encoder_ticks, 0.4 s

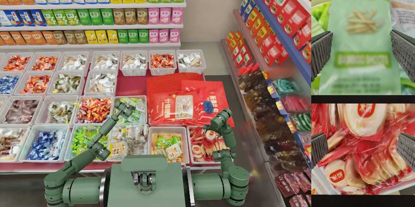R joints 143 -76 69 103 41 -142 -117, 383 -455 216, 5 -2 -100, -43 -90 0, 82. L joints -133 -107 125 -57 3 74 -17, 698 167 131, 50 -9 -86, -36 -92 -11, 63. Camera -114 -35 1403, 55 -1 -83, -3 -100 0
3676,1186,2833,3220,2516,427,716,82,540,826,3470,1399,2078,2891,1856,63

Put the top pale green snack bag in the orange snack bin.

3676,1186,2833,3220,2516,427,716,85,599,835,3487,1090,2025,3119,1924,61
